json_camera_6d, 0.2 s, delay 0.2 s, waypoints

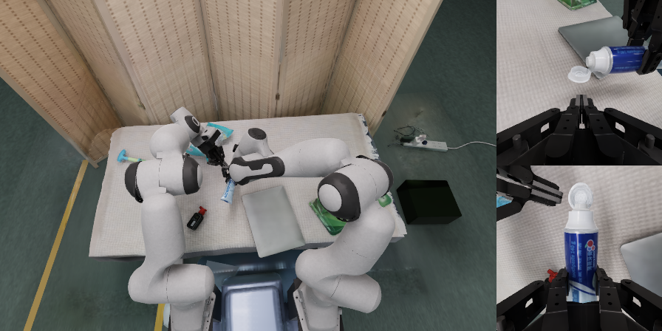R -74 70 1259, -32 56 76, 94 30 18, 27. L -114 -1 1341, 61 71 35, -35 64 -69, 1. Camera 1254, -2 -52 -85
{"right": {"position": [-0.074, 0.070, 1.259], "rotation": [0.130, -0.769, 0.626, 0.937, 0.301, 0.176], "gripper": 0.027}, "left": {"position": [-0.114, -0.001, 1.341], "rotation": [0.715, -0.295, -0.634, -0.348, 0.637, -0.688], "gripper": 0.001}}

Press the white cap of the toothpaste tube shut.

{"right": {"position": [-0.066, 0.078, 1.245], "rotation": [0.080, -0.771, 0.632, 0.950, 0.250, 0.185], "gripper": 0.000}, "left": {"position": [-0.092, -0.001, 1.353], "rotation": [0.639, -0.316, -0.701, -0.403, 0.639, -0.655], "gripper": 0.000}}
